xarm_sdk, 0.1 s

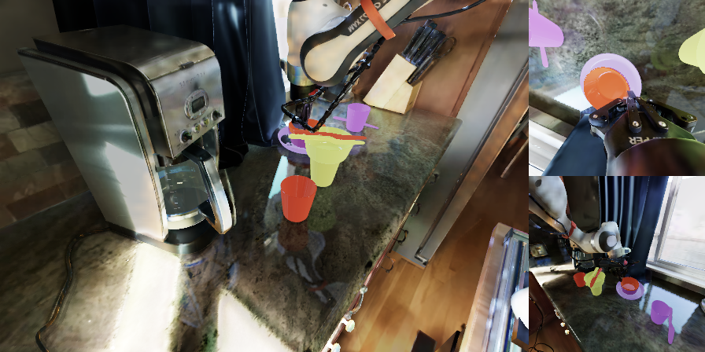R 638 -72 72, 8 -20 -98, -33 92 -21, 2. Camera 242 518 426, 55 -58 -60, -73 -68 0
arm.set_servo_cartesian([638.3, -71.7, 72.1, -167.6, 0.4, -160.2])
arm.set_gripper_position(17)

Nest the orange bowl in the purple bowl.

arm.set_servo_cartesian([643.2, -74.2, 68.0, -166.5, 0.0, -160.1])
arm.set_gripper_position(2)
